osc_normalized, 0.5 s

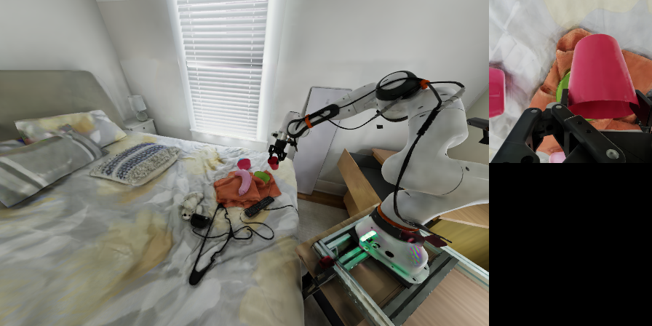R 624 97 142, -2 29 -96, -99 -15 -2, 72. Camera -56 649 693, 75 -36 -56, -41 -91 3

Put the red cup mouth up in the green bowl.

[-0.032, 0.240, -0.030, 0.464, 0.063, 0.015, 0.27]
